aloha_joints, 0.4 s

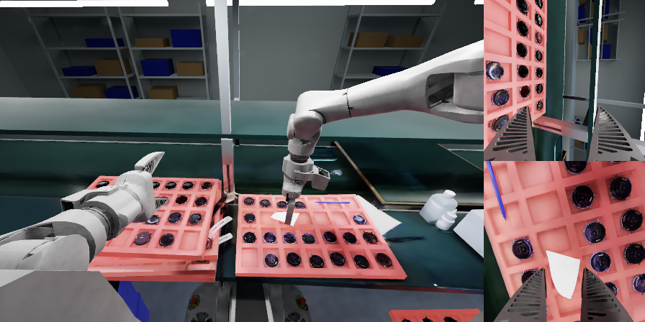R joints 14 -30 -118 -92 -119 61 -32, 253 -143 52, 0 0 -100, -96 27 0, 68. L joints 129 -18 -10 -166 -96 20 53, 180 244 275, 93 -2 -37, 37 1 93, 119. Base. Camera -236 26 602, 84 0 -55, 0 -100 0
[2.245, -0.307, -0.169, -2.905, -1.681, 0.340, 0.931, 0.99, 0.245, -0.528, -2.062, -1.599, -2.071, 1.068, -0.564, 0.57, 0.000, 0.000, 0.000]

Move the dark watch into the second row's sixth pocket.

[2.245, -0.307, -0.169, -2.905, -1.681, 0.340, 0.931, 0.99, 0.264, -0.343, -2.060, -1.517, -2.138, 1.014, -0.680, 0.37, 0.000, 0.000, 0.000]
